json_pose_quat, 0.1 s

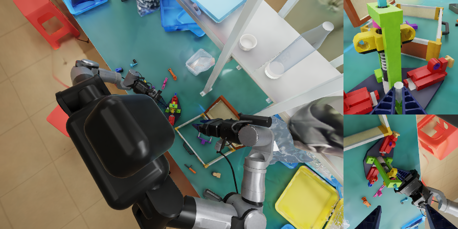R 295 -72 282, -32 52 -79, -87 16 46, 54. L 250 136 58, 33 -92 -21, -94 -34 0, 10. Camera 118 -109 1044, 13 19 -97, 81 -58 0
{"right": {"position": [0.295, -0.072, 0.282], "rotation": [0.025, -0.562, 0.763, 0.320], "gripper": 0.054}, "left": {"position": [0.250, 0.136, 0.058], "rotation": [0.360, 0.635, -0.447, 0.517], "gripper": 0.010}}

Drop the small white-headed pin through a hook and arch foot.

{"right": {"rotation": [0.026, -0.561, 0.763, 0.320]}, "left": {"position": [0.249, 0.135, 0.055], "rotation": [0.361, 0.635, -0.448, 0.516], "gripper": 0.005}}
